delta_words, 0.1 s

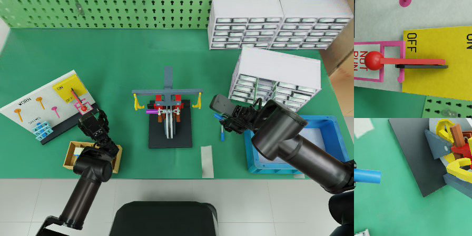R 180 765 355, -25 88 41, 46 -27 85, 14. L -380 885 428, -56 30 77, 81 0 59, 77. Camera 990, 0 90 43, 100 0 0

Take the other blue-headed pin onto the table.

R left 54 down 13 near 39 tipaway 2 ccw 9 tipright 1 close 14 L right 0 tipaway 0 open 1
